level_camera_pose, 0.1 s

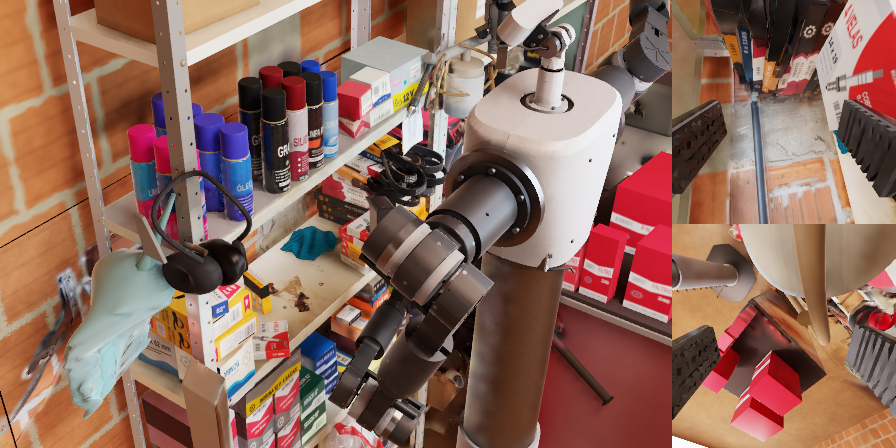R 385 876 1986, 2 100 -1, -8 1 100, 80. L 84 1174 1749, -21 18 96, 3 98 -18, 70. Camera 1360, 0 57 82, 100 0 0
R596719746502600499492501600080 L521793687479518596503598482070

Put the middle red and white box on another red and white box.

L527798679477512597502599488061
